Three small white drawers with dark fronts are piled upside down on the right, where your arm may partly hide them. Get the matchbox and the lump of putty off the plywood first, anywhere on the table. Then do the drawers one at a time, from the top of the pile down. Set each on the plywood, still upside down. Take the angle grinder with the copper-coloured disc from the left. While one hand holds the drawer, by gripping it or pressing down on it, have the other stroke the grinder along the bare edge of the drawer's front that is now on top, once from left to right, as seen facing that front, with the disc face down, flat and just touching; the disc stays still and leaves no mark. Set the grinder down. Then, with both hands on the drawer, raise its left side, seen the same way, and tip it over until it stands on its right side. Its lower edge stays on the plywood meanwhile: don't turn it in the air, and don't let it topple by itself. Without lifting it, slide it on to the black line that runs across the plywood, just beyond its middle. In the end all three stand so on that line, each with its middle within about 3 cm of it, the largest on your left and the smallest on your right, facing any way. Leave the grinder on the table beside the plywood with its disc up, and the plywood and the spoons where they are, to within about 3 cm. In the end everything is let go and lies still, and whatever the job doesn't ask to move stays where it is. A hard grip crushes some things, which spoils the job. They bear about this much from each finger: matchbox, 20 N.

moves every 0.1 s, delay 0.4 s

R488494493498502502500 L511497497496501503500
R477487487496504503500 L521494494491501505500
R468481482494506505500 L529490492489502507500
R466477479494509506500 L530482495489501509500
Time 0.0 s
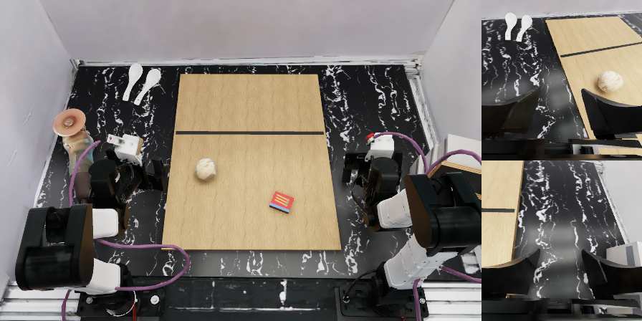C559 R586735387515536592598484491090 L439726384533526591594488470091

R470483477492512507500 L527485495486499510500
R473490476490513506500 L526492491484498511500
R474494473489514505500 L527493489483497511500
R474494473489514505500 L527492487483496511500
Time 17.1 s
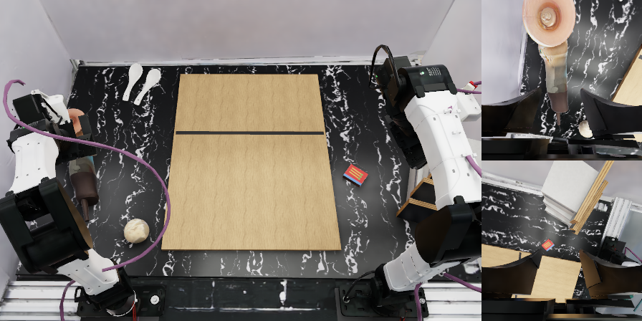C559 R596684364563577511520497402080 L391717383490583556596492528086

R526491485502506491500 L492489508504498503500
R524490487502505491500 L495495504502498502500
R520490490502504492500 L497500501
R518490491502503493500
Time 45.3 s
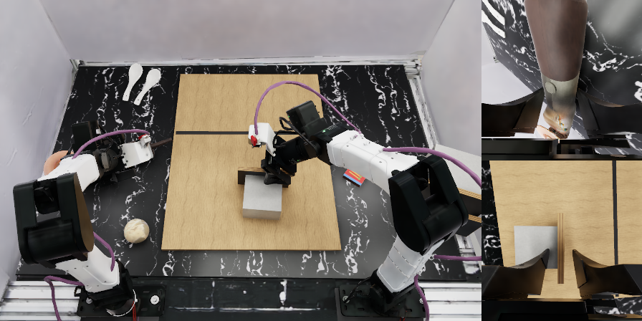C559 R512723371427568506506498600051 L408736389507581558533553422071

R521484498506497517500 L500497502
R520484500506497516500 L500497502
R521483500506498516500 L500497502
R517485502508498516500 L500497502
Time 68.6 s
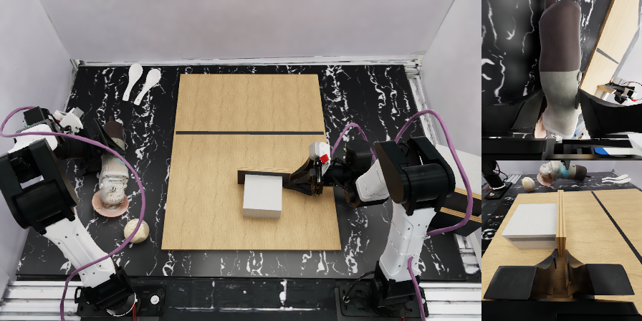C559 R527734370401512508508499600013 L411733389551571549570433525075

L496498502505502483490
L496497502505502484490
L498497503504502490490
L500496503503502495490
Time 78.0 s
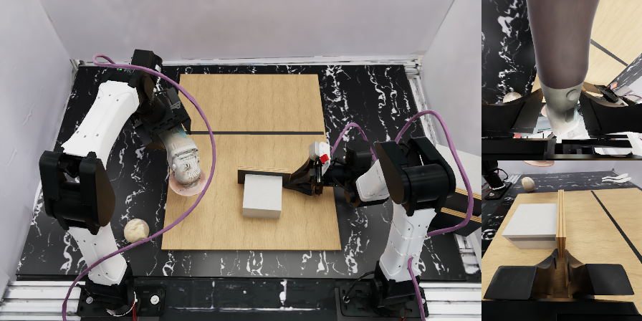C559 R527734370401512509508499600013 L457708388517595527585472544074

L532443531523492490490
L544446531522493490490
L553450530521493489490
L546452531520493490490
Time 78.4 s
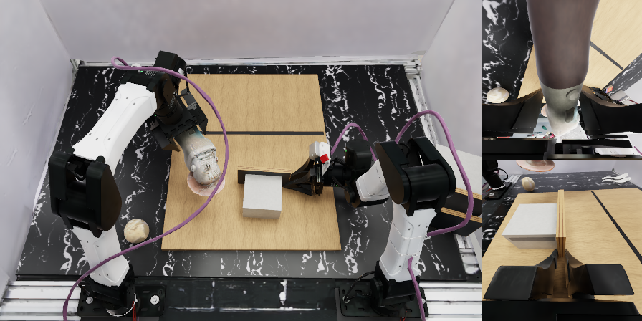C559 R527734370401512509508499600013 L465706387512595530582473550074

L550453532520493489490
L552453532520492489490
L543451532521492489490
L548451532522492488490
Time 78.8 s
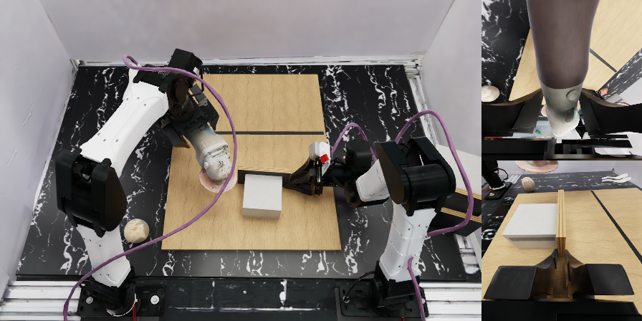C559 R527734370401512509508499600013 L473704388509594534581473552074

L550451530521492488490
L543449530521493487490
L537448531521494487490
L536448528520494486490
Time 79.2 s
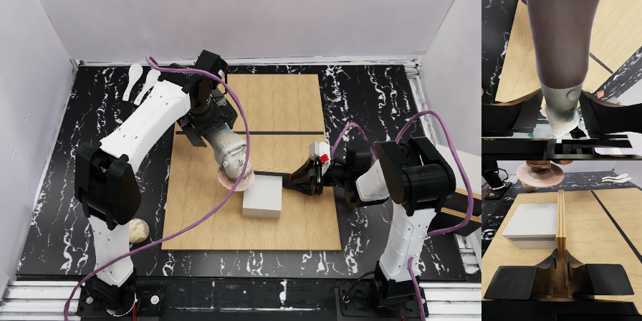C559 R527734370401512509508499600013 L482706390506593535580474554074

L537447529520494487490
L539447531521494487490
L540447528521495487490
L537447524520495486490
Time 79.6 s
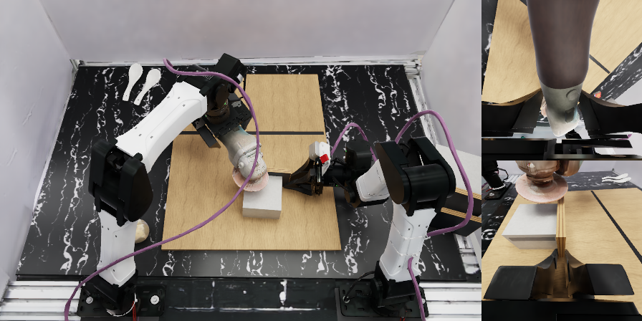C559 R527734370401512509508499600013 L490707390504593536579475555074

L533447523520495486490
L529446524520495486490
L528445526520495487490
L529444527520495487490
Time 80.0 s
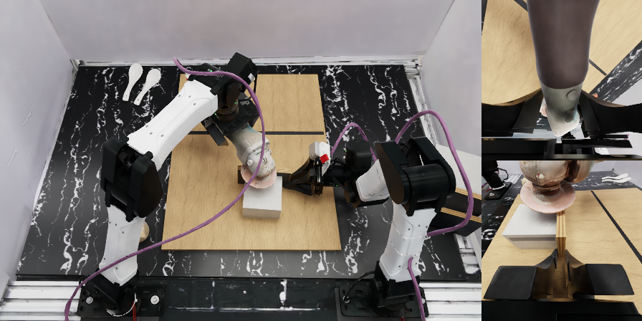C559 R527734370401512509508499600013 L495708392502592538578475557074

L530444527520495486490
L527445524520496486490
L523445522519496486490
L520445522519497487490
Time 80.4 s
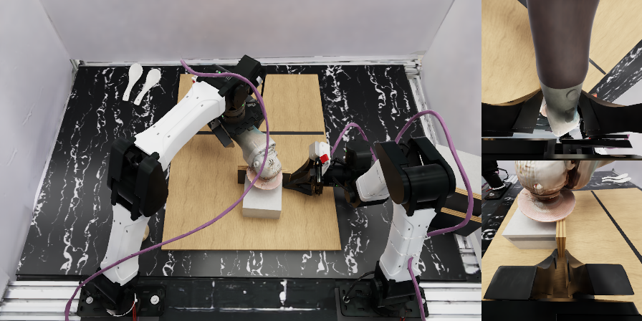C559 R527734370401512509508499600013 L498708392501592538578475558074

L520444523520496486490
L520444524520497486490
L521444524520497486490
L521445523520497486490
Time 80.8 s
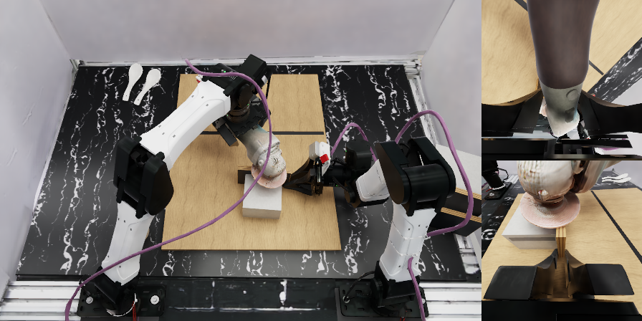C559 R527734370401512509508499600013 L501708393501592539577475558074

L519449521518498487490
L515459518515498489490
L510468513511499491490
L505475511509499493490
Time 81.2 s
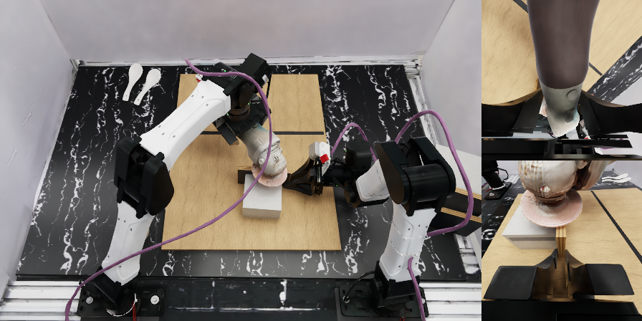C559 R527734370401512509508499600013 L501706394501591541576473559074

L503479508507500494490
L502482505506500495490
L501486504504500496490
L501493503503500498490
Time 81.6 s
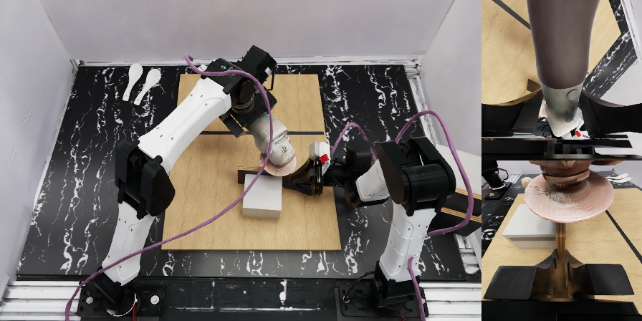C559 R527734370401512509508499600013 L505700397506587549574463557074

L501501502
L502508502
L501510502
L500510502
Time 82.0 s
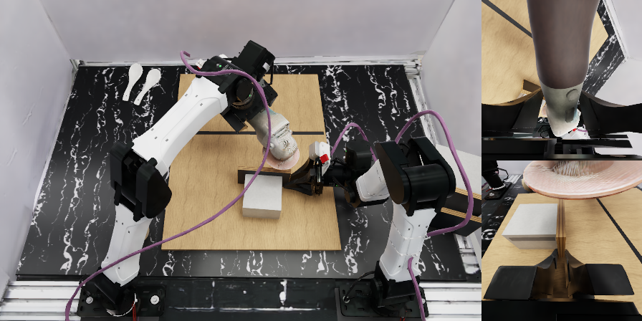C559 R527734370401512509508499600013 L506694398510584554572456554074

L501510501
L501510501
L501510500
L500510500
L500509500
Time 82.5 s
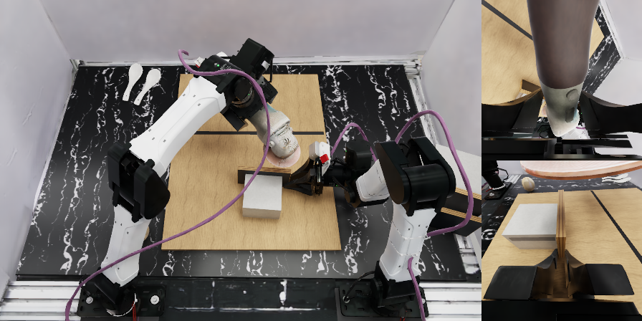C559 R527734370401512509508499600013 L506693399511583555571455554074

L499508500
L500506501
L500506500
L500504500
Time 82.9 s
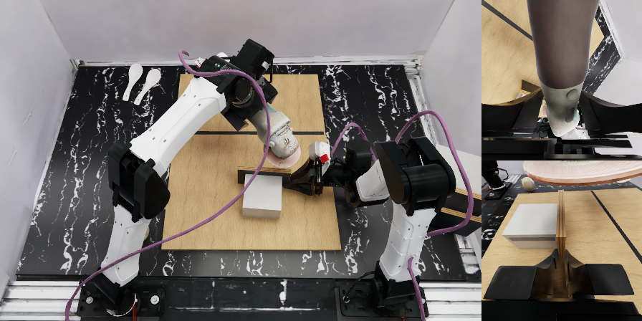C559 R527734370401512509508499600013 L506693399511583555571455554074

L500504500
L500504500
L500504500
L500504500
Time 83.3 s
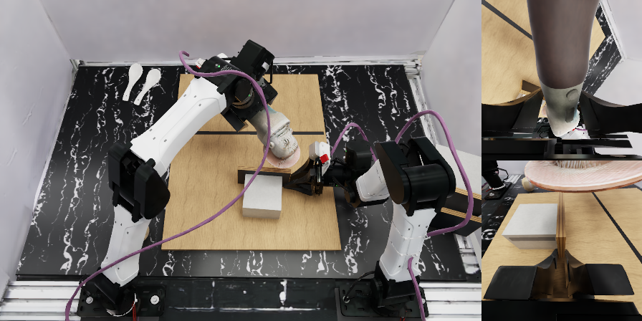C559 R527734370401512509508499600013 L506694399510583555571455554074

L500504500
L500504500
L500504500
L500503500
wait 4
L502511501500500499490
L504522502500499498490
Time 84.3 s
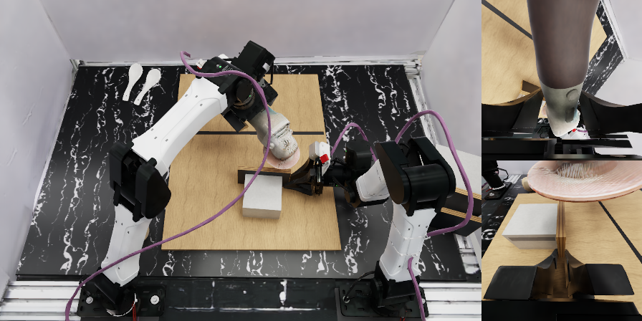C559 R527734370401512509508499600013 L506695399510583554572456554074

L505527502
L505519501501499496490
L507503503503499494490
L509494505506499492490
L507494502504499494490
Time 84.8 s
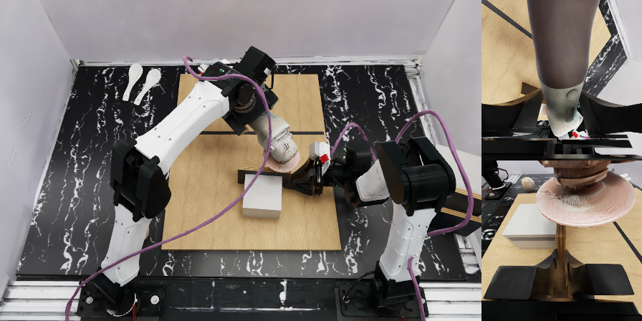C559 R527734370401512509508499600013 L506702399508585552573459555074

L505497499503499495490
L498495496502500496490
L493495495501500496490
L484492493
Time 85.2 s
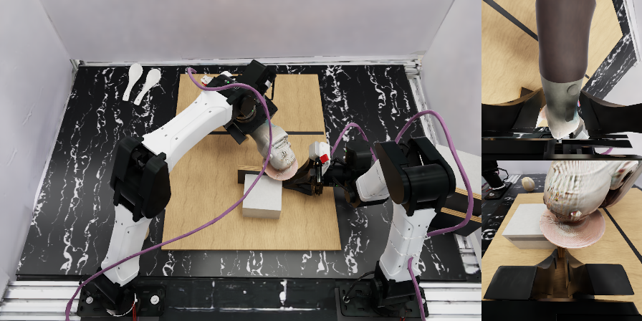C559 R527734370401512509508499600013 L507711400508585552572459556074

L477488491
L471488491
L465489493
L462488495499502503490
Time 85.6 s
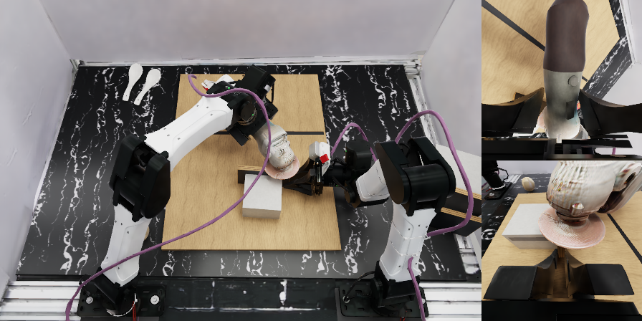C559 R527734370401512508508499600013 L508714402510583555570455556074

L461488496500502503490
L463487496501502503490
L464487495501503502490
L465487495501503502490
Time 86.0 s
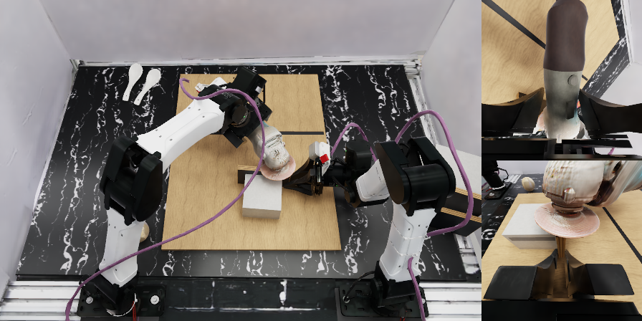C559 R527734370401512508508499600013 L504714401513583554568453556074

L466488496501503502490
L467488496501503501490
L467488496501503501490
L468488496501503501490
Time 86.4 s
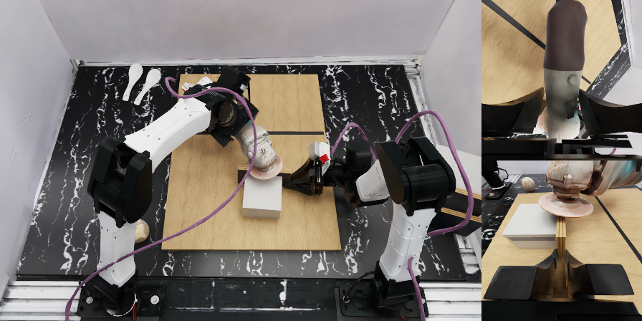C559 R527734370401512508508499600013 L496715402511584554568454557074

L468487496501503501490
L468483496501504501490
L467479495502504501490
L464471495502504501490
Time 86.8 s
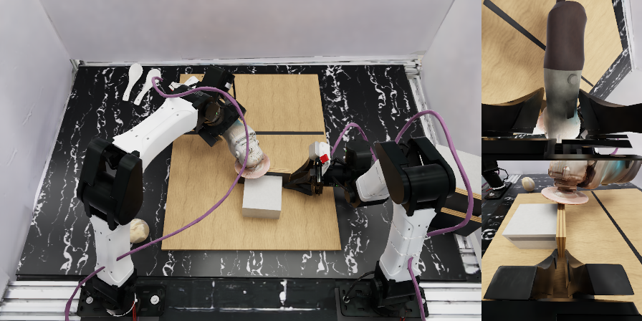C559 R527734370401512508508499600013 L488715402511584553568455558074

L462463493502504500490
L458465489501505498490
L457467486501507496490
L466471484501508494490
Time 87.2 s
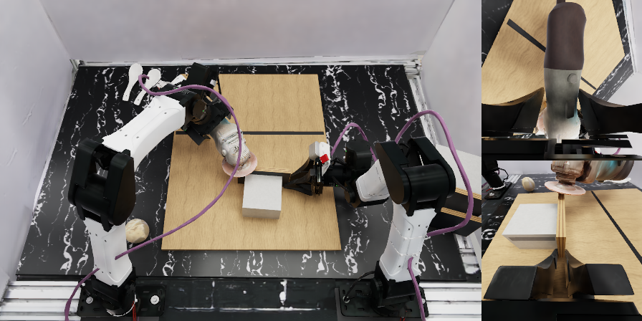C559 R527734370401512508508499600013 L479715404509584553569456558074

L468480480499510494490
L470489478498511494490
L476493476497512493490
L473495476497512493490
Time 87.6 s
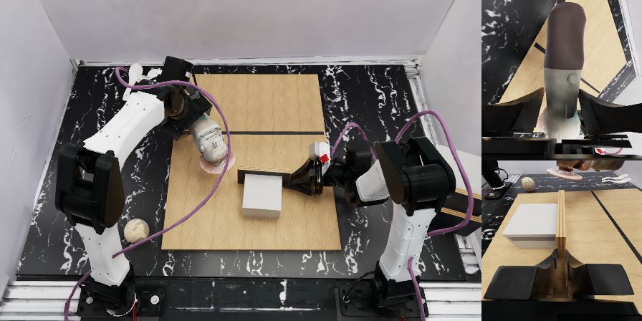C559 R527734370401512508508499600013 L465712404506585553570459558074

L471492479499512492490
L475489480500512492490
L474489480500513492490
L475490480500514491490
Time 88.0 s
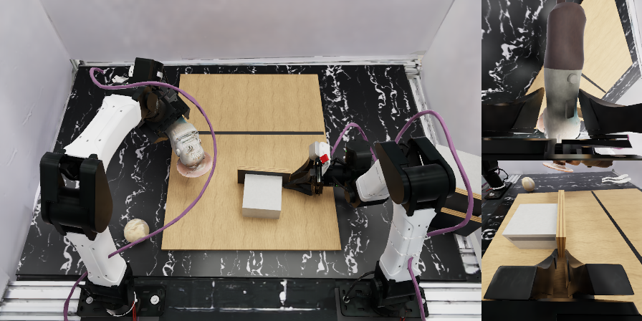C559 R527734370401512508508499600013 L452713401507586550572461557074

L481491480499514490490
L479494477498514490490
L479496475497514490490
L483498474496514489490
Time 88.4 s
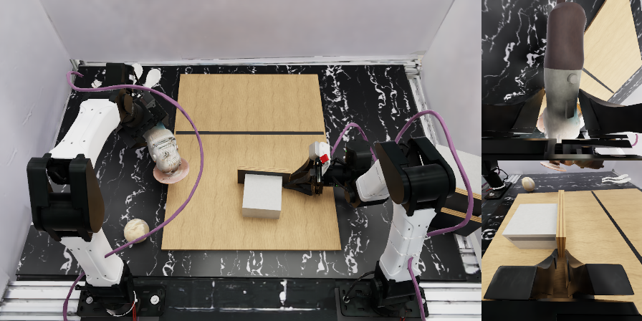C559 R527734370401512508508499600013 L438716399508588548574463555074

L483503472494514488490
L483508471493514488490
L493508473492514487490
L502516477492513486490
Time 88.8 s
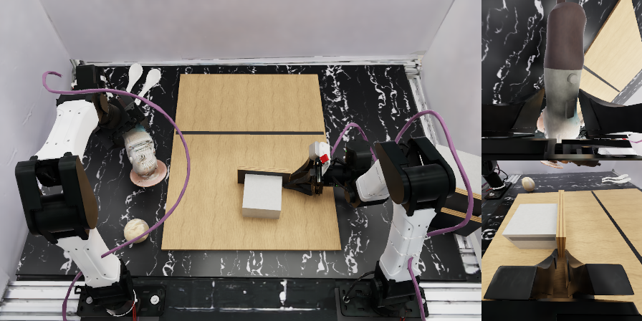C559 R527734370401512508508499600013 L425716398510587548577463551074

L511524480492512485490
L520527483492511484490
L523530484493510484490
L524529485493508484490
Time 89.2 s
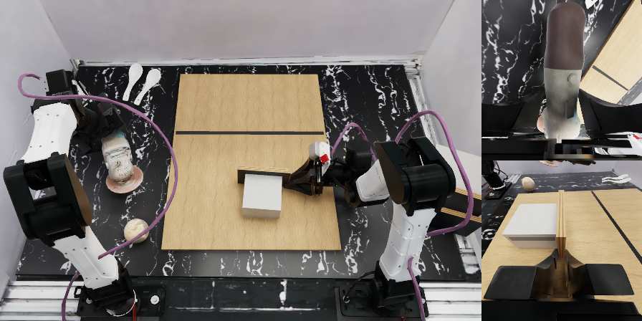C559 R527734370401512508508499600013 L412717394510587547580465548074

L523527485494507484490
L523524486494506484490
L522521486495505484490
L522516485495505484490
